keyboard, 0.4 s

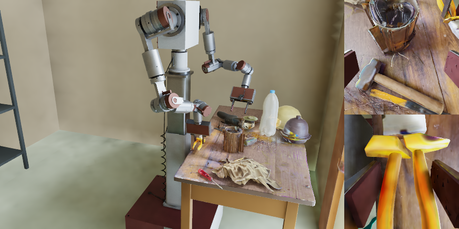R 175 832 1782, 11 94 32, 95 1 -33, 43. L 438 664 1896, -30 77 -56, -89 -1 46, 84. Base. Camera 884, 0 34 94, 100 0 0

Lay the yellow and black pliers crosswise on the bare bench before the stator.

R> d6 f12 s2 q1 l1 x43
